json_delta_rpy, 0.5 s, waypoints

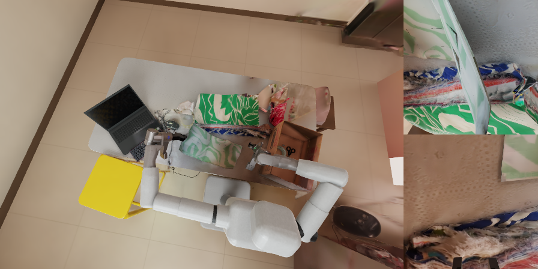R 452 -37 131, 47 -5 -88, 21 97 6, 25. L 412 442 210, 34 -55 -77, 41 82 -40, 9. Camera 149 284 1251, 27 5 -96, 16 -99 0

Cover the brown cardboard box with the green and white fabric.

{"right": {"position": {"x": -107.9, "y": 75.3, "z": -84.0}, "rotation": {"roll": 1.9, "pitch": 8.1, "yaw": 3.9}}, "left": {"position": {"x": 0.4, "y": 0.3, "z": 0.0}, "grip": 0.00}}
